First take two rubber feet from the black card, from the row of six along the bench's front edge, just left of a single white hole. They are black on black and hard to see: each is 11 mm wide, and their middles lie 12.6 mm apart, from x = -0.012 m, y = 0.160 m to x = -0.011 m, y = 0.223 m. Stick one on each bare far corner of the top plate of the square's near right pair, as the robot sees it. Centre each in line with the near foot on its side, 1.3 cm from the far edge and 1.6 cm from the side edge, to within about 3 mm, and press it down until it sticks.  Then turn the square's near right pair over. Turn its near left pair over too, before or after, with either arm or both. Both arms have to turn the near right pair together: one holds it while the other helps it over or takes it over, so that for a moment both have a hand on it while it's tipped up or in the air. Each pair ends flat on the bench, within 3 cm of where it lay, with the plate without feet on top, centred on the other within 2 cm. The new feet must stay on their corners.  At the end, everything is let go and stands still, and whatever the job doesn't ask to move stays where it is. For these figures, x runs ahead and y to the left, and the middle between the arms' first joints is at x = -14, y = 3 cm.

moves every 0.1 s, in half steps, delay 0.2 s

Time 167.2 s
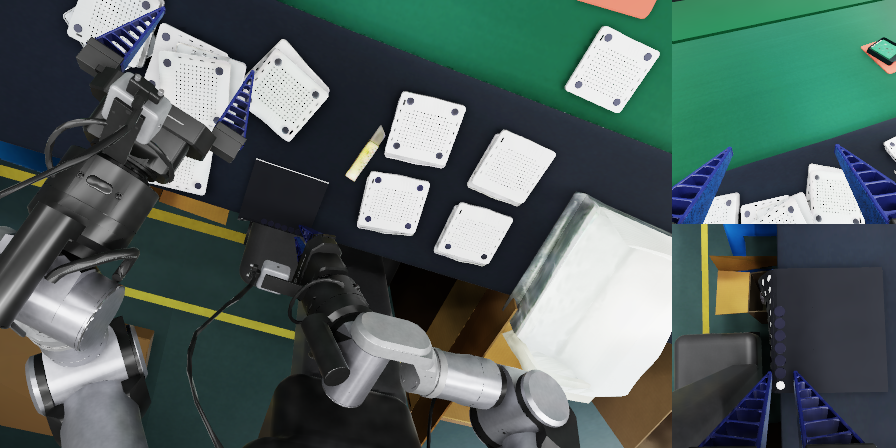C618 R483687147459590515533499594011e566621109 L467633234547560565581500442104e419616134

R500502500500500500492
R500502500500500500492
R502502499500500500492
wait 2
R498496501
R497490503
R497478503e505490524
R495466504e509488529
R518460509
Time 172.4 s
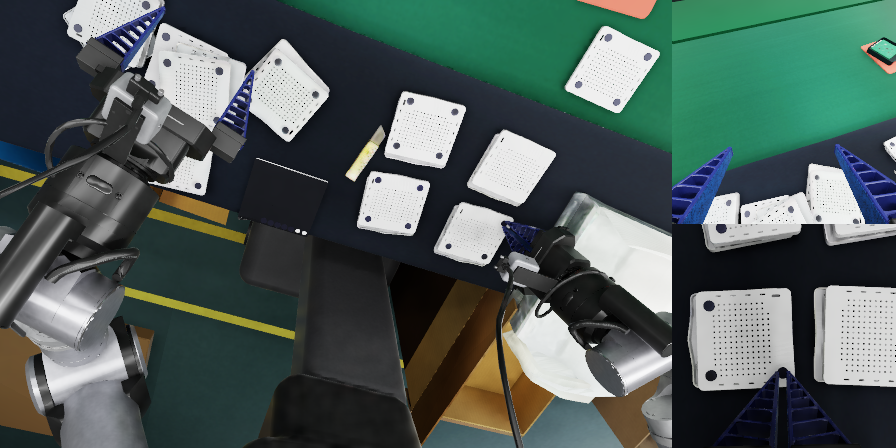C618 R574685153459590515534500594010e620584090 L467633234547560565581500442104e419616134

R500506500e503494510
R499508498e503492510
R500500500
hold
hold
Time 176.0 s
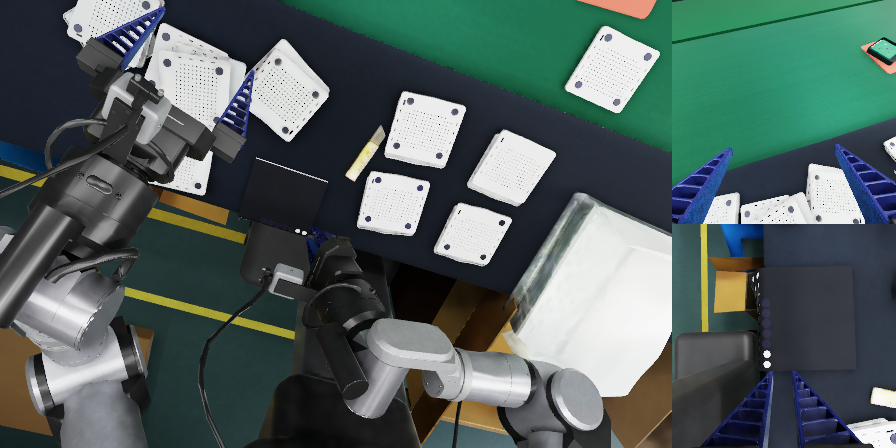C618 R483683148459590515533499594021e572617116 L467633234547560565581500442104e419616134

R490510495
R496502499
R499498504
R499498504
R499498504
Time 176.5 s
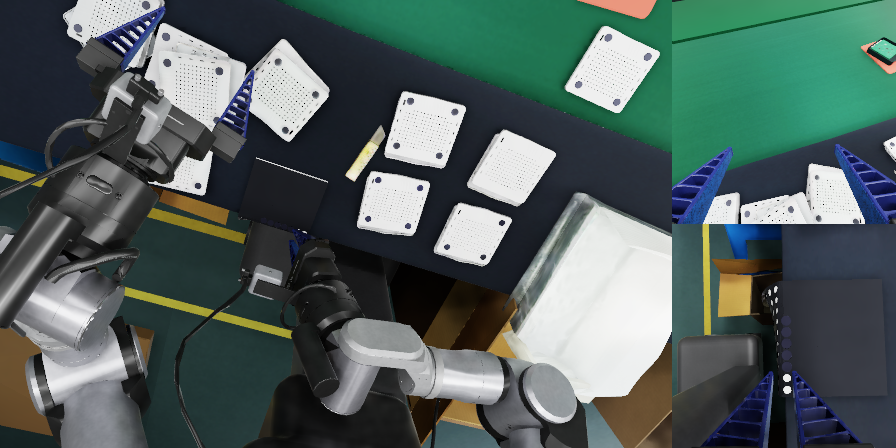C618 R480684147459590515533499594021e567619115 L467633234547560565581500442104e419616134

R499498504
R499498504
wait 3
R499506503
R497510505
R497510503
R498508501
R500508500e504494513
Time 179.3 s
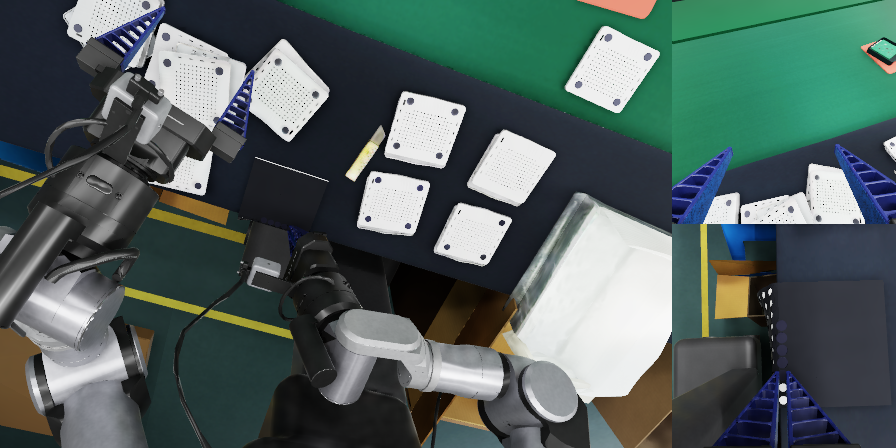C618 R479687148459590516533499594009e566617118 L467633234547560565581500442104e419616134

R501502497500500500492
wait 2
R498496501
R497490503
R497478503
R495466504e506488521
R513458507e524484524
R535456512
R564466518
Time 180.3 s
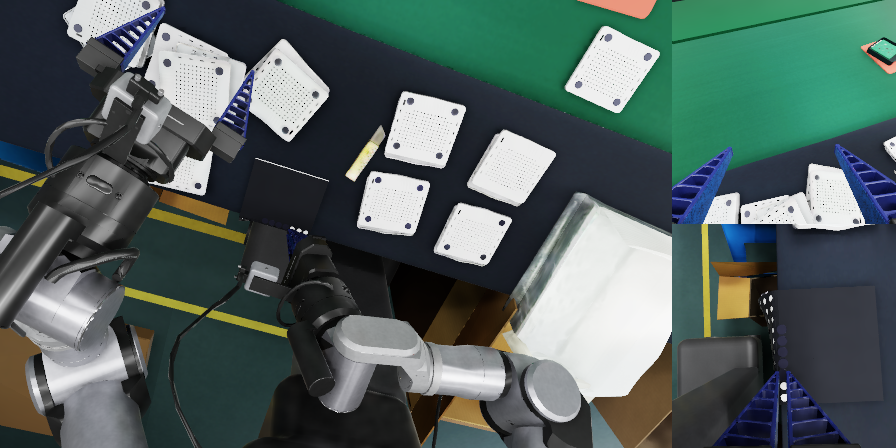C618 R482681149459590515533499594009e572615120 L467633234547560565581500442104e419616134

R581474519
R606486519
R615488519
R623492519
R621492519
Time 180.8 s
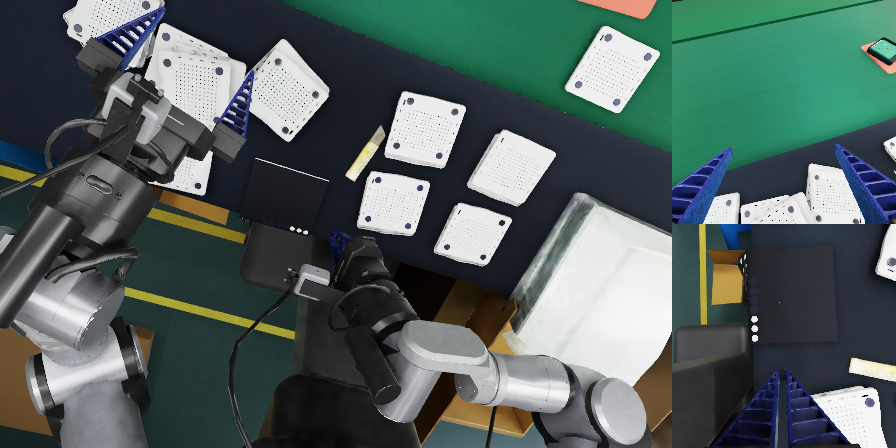C618 R508677153459590515533500594009e592607116 L467633234547560565581500442104e419616134

R624492521
R624494521
R621494519
R622496521
R601508517e534462460
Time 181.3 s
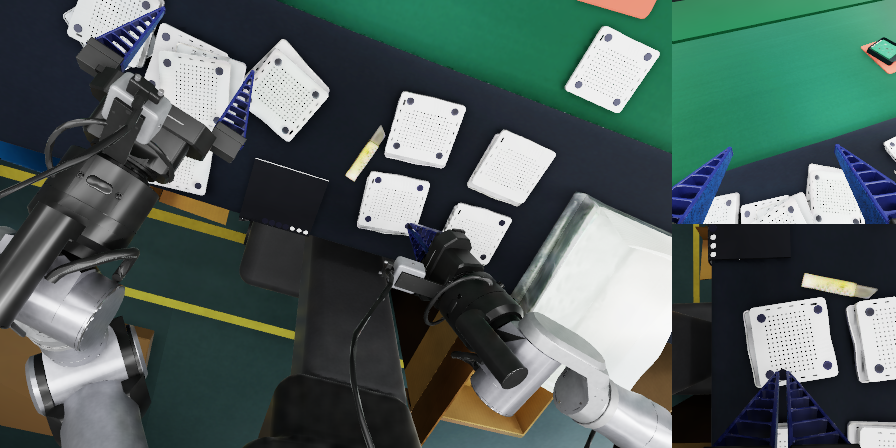C618 R537676156459590515533500595009e611595108 L467633234547560565581500442104e419616134

R584518514e519480467
R548522506
R529522506
R506512500
hold
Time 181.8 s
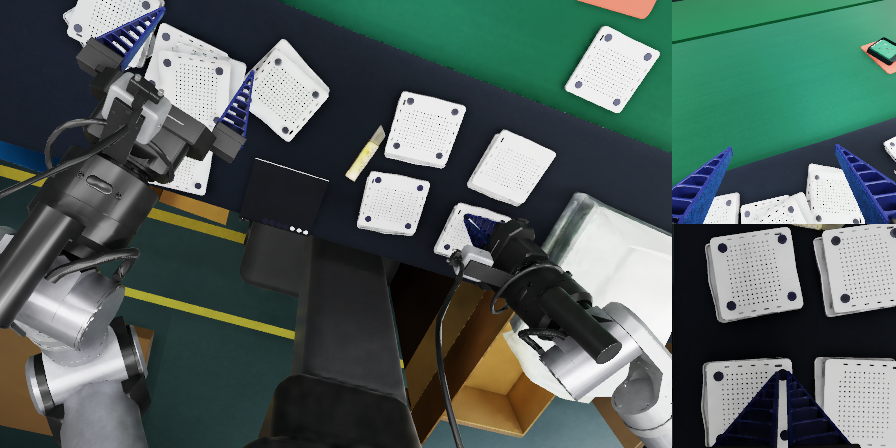C618 R556680159459590515533499594009e617587101 L467633234547560565581500442104e419616134

R496498501
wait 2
R496502499
R495506497
R499510496
R501514497
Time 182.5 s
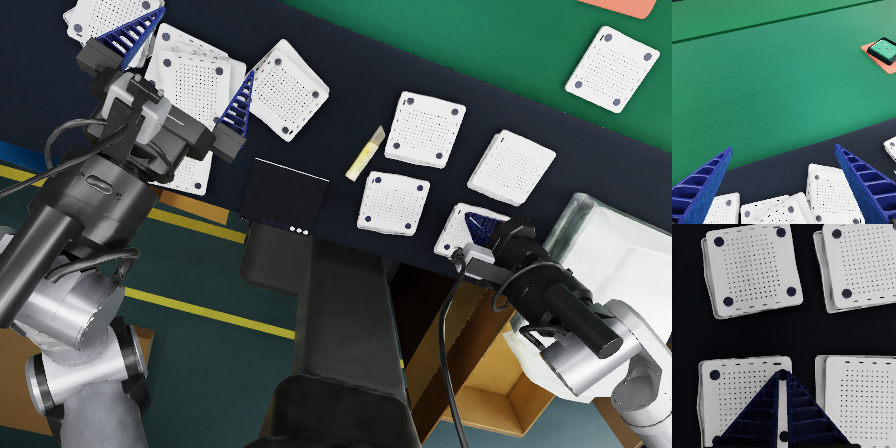C618 R555682158459590515533499594009e617588100 L467633234547560565581500442104e419616134

R502514499
R500512500
R503506501
hold
hold
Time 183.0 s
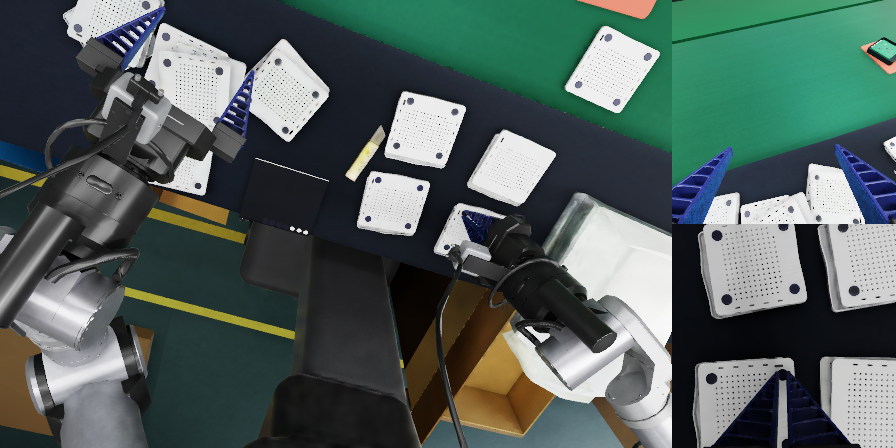C618 R555684158459590515533499594010e616589100 L467633234547560565581500442104e419616134

hold
R501502502
R500506500
R500506500
R500506500
R500506500
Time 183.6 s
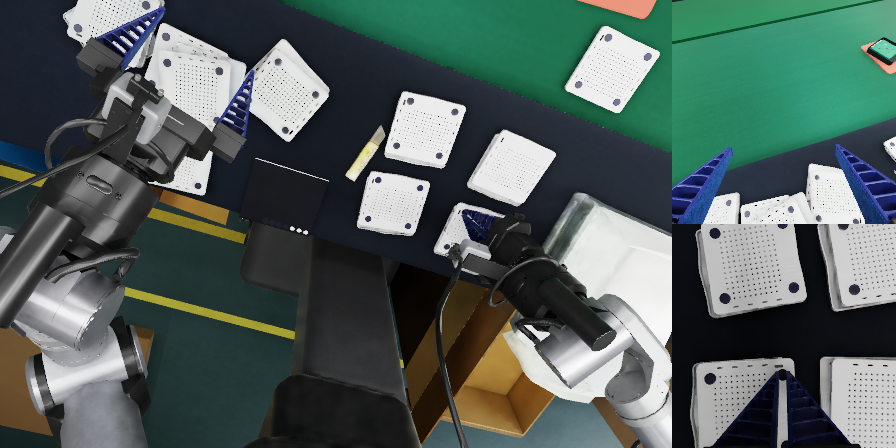C618 R555685158459590515534499594010e616590100 L467633234547560565581500442104e419616134

R500508500
R500500500
R500500500
hold
hold
hold
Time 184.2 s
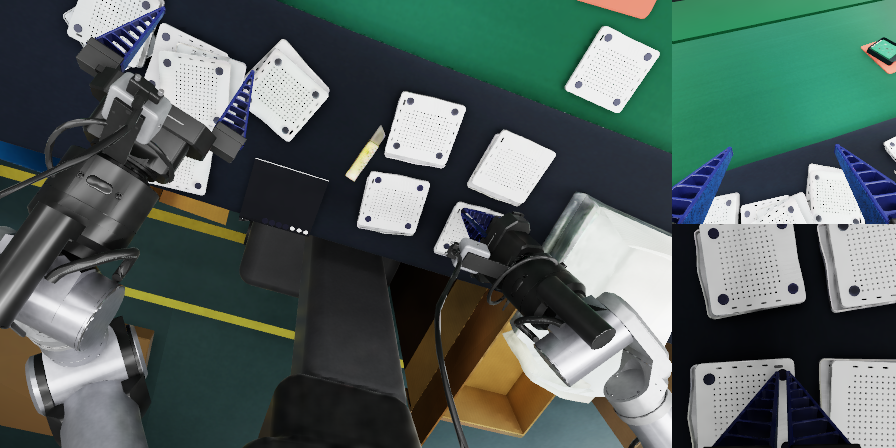C618 R555685159459590516533499594010e616590101 L467633234547560565581500442104e418616133

R500502500500500500514 L503504489497500499460
R500502500500500500514 L506508477492500496460
R502500499500500500510 L516516449485500492460
R501500497 L520522429479500488478
R501492497 L527530406472502484490
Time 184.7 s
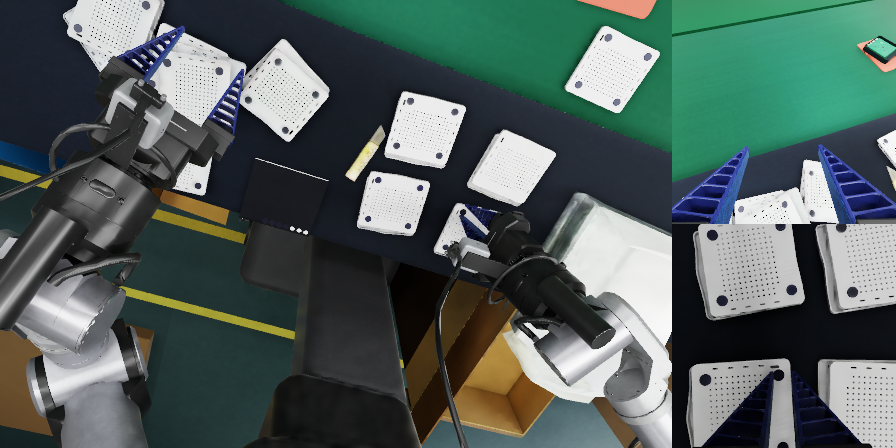C618 R555685159458590516534499594021e616590101 L468634229549562561581494442058e419617130

R501484497 L529534391466502483500
R500462500500502500500 L531536384466502483500
R499444504500506500500 L532536381465502481500
R504452507495526497540 L532538379465502481500
R509468508488544495540 L532538381465502481500
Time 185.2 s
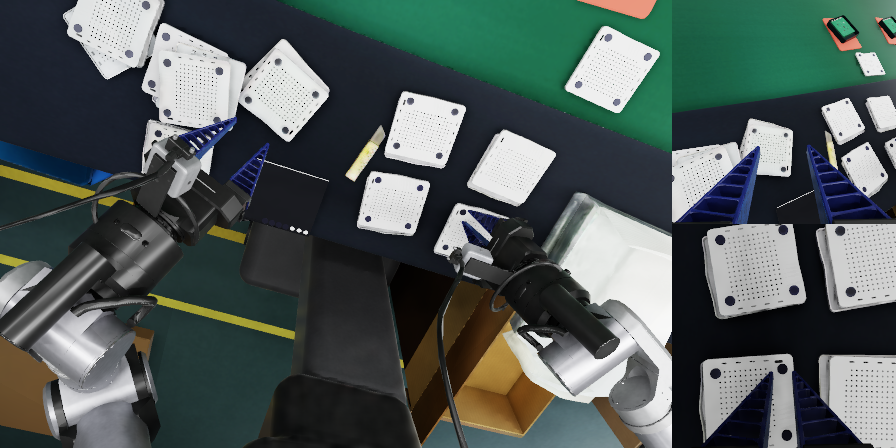C618 R556678158461590516539501592028e617588101 L477644198562569538576461448048e420617115

R508482506486548494540 L534538381463500482500
R507492508486548494535 L537536382463500482500e497476428
R507494508487548493522 L546536383467502481500e491470431
R509494508487550491508 L549540387467502483500
R509494508486550494500 L561540391468502485500
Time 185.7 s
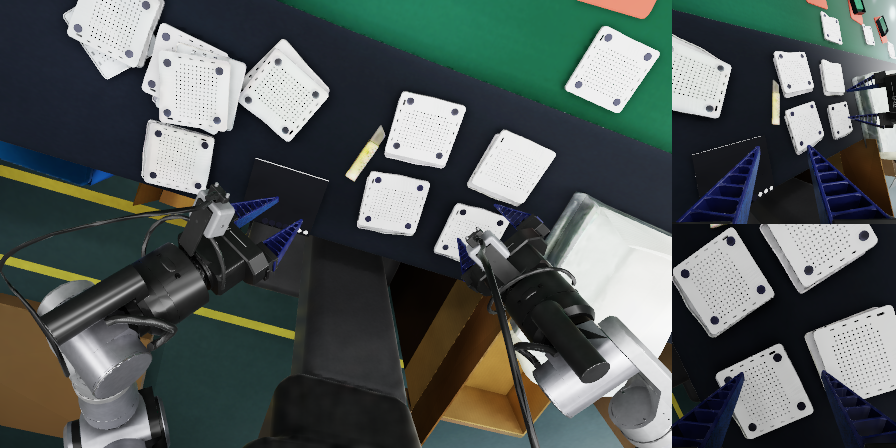C618 R559675159475595518577508563087e616589103 L488654167574566516566435464048e422614098

R509494510486550494500 L569538397470502484500e507478454
R513496509487550491500e476528518 L579536402472500485500e501478464
R511496509487550491500e474530516 L581538404476502489500
R511498507486552494500 L592534411477502488500
R513498509486552494500 L596534418480500489500e521502487
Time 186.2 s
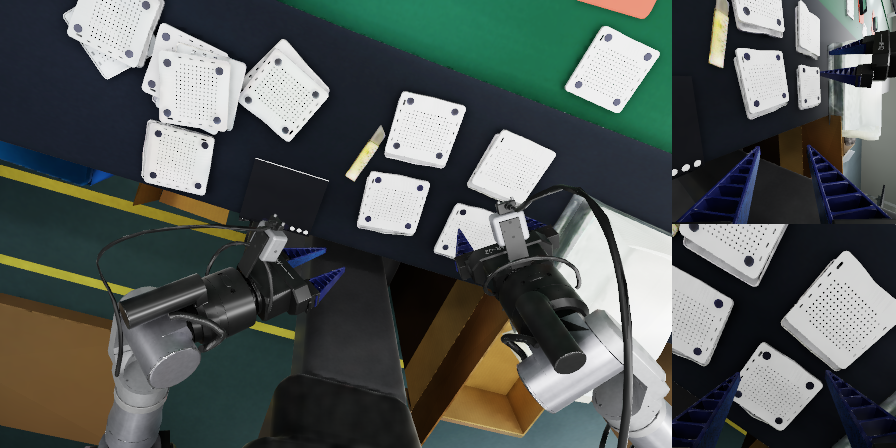C618 R562675159490599512598508519087e611595108 L507664142581558500557420481048e426610087

R513498509485550492500 L597534422480500489500e512504498
R511498507485550492500 L594536419480504489500
R508520506488542495500 L582546439485502492500
R506542506491534497500 L564558455491500497500e515520522
R505542503495518497500 L546568471e499524538
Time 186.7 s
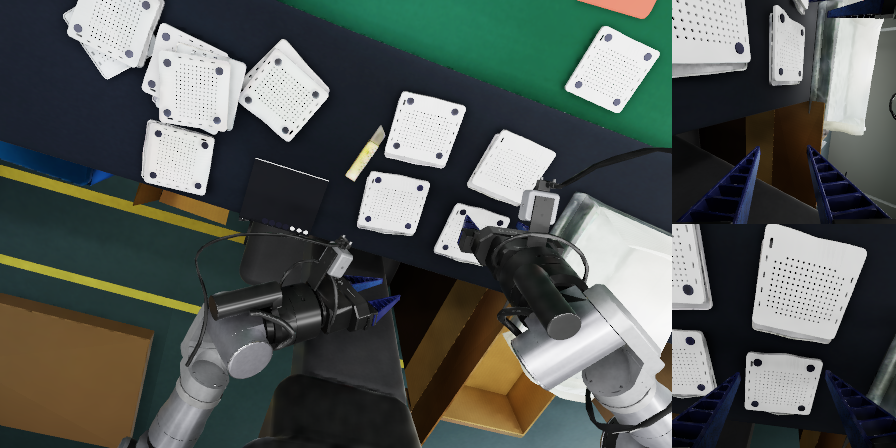C618 R565677161499600501597501475087e605599112 L531674125586550492550414493048e434612086

R501532502 L533572477
R500516500e503494503 L521554487
R498504501e506490506 L514534491e492516534
R503498503 L508514498e484510528
L499506496
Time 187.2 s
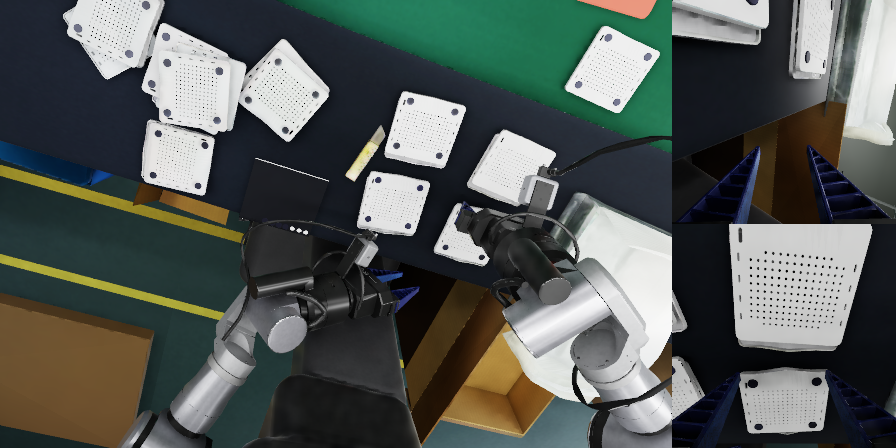C618 R565683160500600500596500471087e603601114 L537687121586550491550414495048e436616091

hold
hold
hold
R501504502500500500475
R501510504500498500475
R501516502500498500485 Le479504525
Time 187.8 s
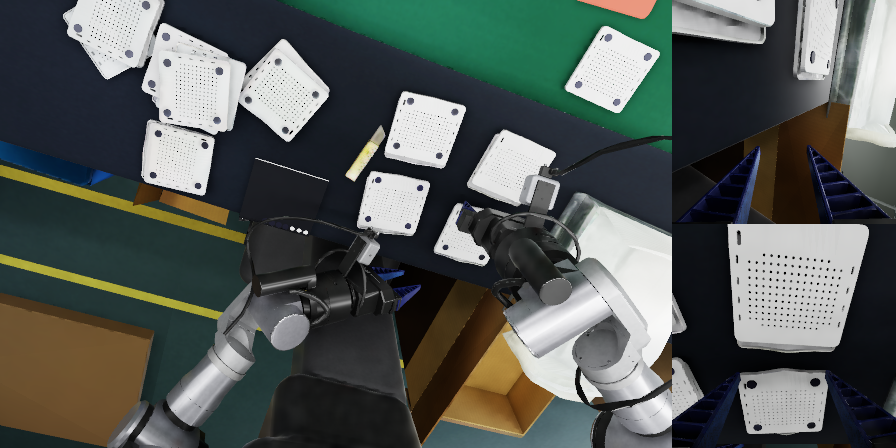C618 R565683161500600500596500471078e603601114 L537687121586550491550414494048e434617094

R498518501 Le472504532
R499516498
R499514498
R497508490
R494504479 Le478504530
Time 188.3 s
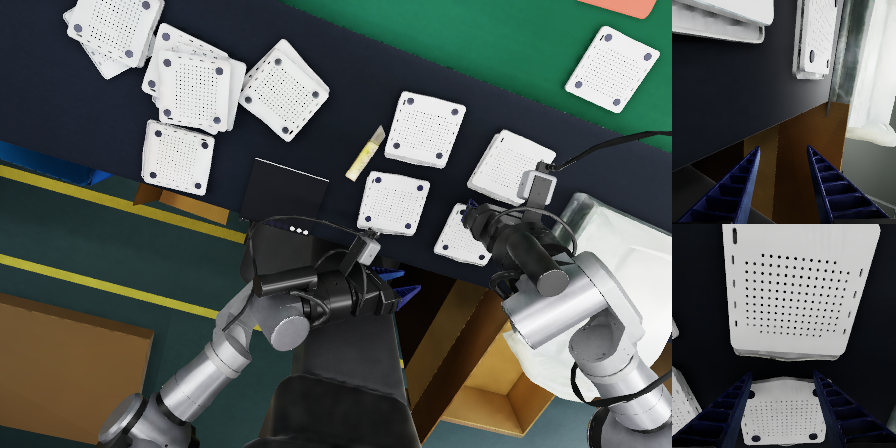C618 R565687161500600500596500471063e603602113 L537687121586550491550414494048e431618098

R488502462 Le476504532
R486502448
R481502439
R481500437
R477500440500486500500
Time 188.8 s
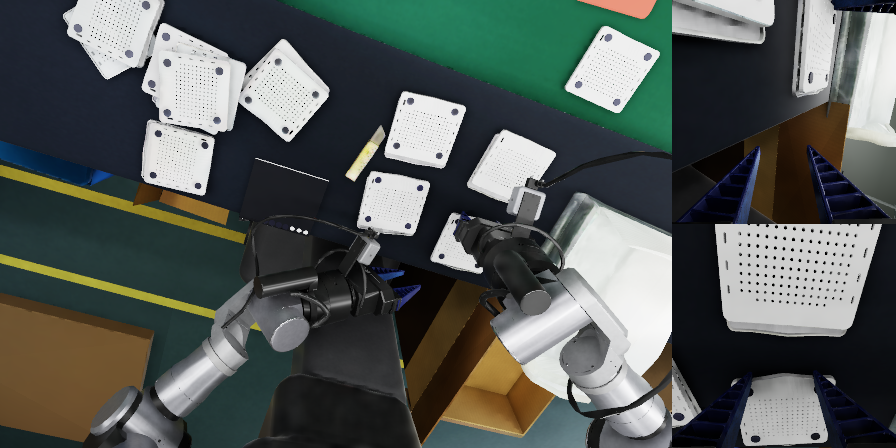C618 R562687150500600500596500471063e604603108 L537687121586550491550414494048e429618100

R475500445500474500500 Le484502524
R478500456500474500500 L512502498e495506525
R484500467498478501500 L526502496
R493502483498488501500 L545502497
R499502496 L554502498
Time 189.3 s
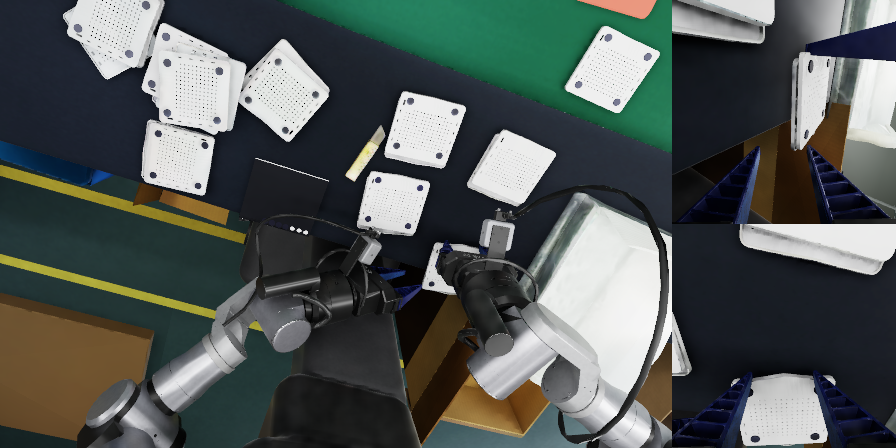C618 R557687139500600500599500488063e605603103 L541688120586551491550414494048e430619103

R501494504 L547502498
R503488510 L537502499e517512528
R503474516 L518502499e498510534
R503464518 L504500499
R501468516
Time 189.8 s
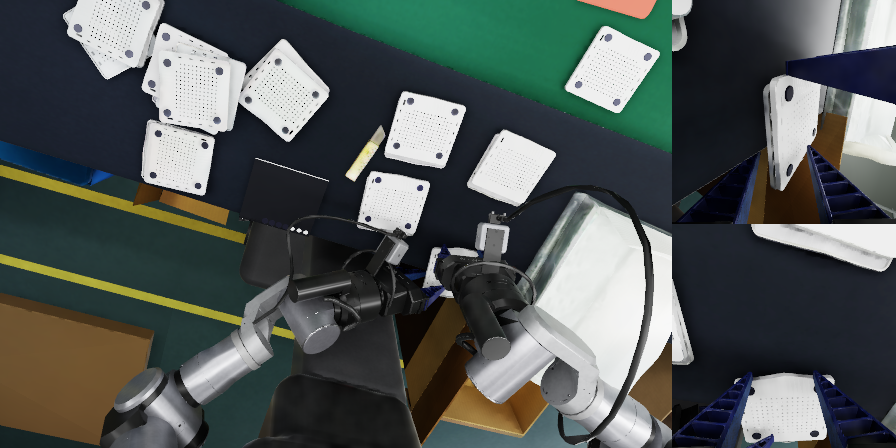C618 R557684141500600499599500489063e606602104 L550688120586550491550413495048e436622105

R502476512
R501488504 Le491502519
R501496502 Le491502519
hold
hold
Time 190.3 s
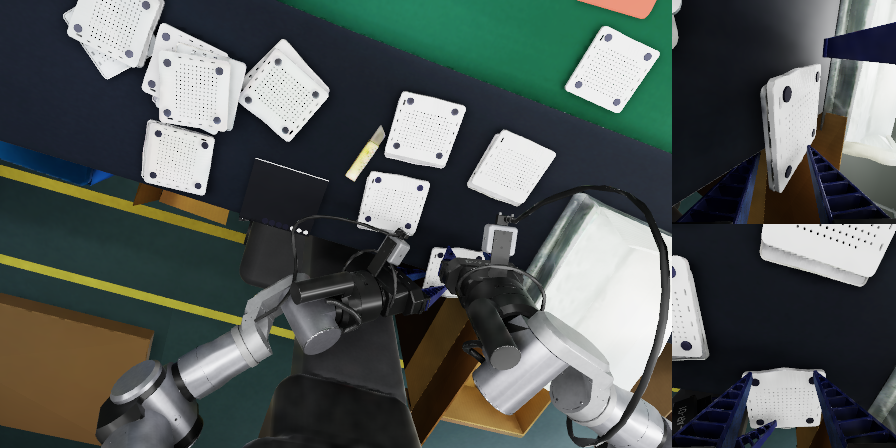C618 R557680142500600500599500489063e606601106 L550688120586550491550414494048e435622108

hold
R502494499498506501474 L501494502499500498491
R504490501497512503474 L503488501499500498491
R511478501490522507485 L503480501500500500484
R516470499485532511500 L502478499500500500488
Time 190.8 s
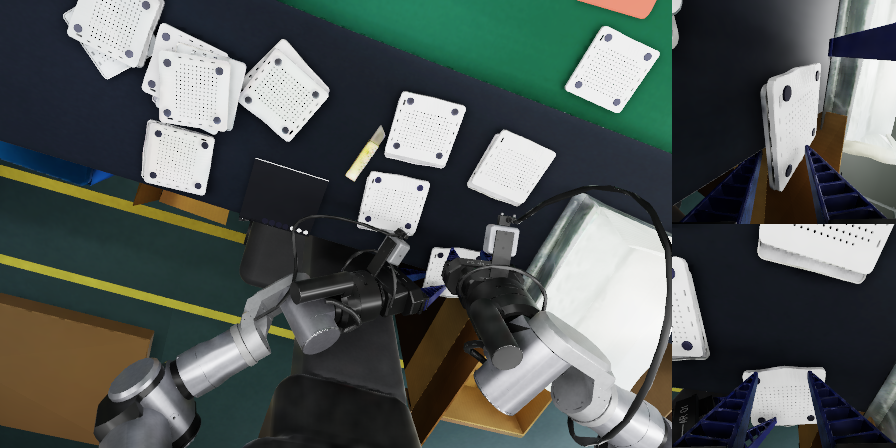C618 R558678142497600497598502483038e608599106 L550687120586550490550414494038e434622109

R522464504485540513500e527468498 L504476501499500498493e488498510
R521462502481542514500e530464497 L503478501e487500512
R516478505490524507500e515480500 L501486502502500499472e497498497
R514476506492524507500 L502484499500500500472
R506482500492518507500e509488495 L502488499500500500484e504498484
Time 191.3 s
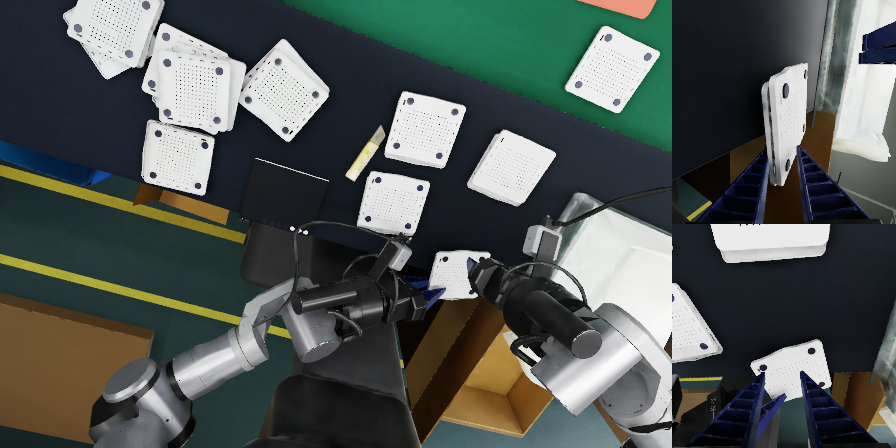C618 R561670142486598487590507456037e612595105 L550683120586550491550413494018e433622108

R509496503498508501500e504494499 L500496500500500500485e509498481
R508484500492520507500 L498492501500500500485
R516466499483536512500 L499484504510508497490
R524460503481542512500 L499478509522516495490
R521460502481542514500 L497472511534524494487
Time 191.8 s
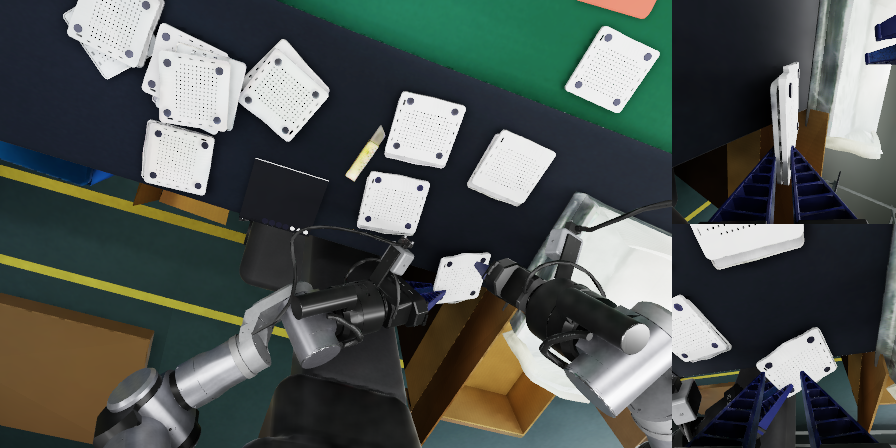C618 R564663142473594480575508435037e615590102 L550679121586549490548413488014e432621108

R523462501481544514500e523466480 L500464513541530491488
R523462501481544514500e523464478 L499466517543534489489e476502572
R524462503481542512500 L500466521543534489489e480500579
R519464500481542514500 L498476526543532491489
R516468499481542514500 L498480526543532489490
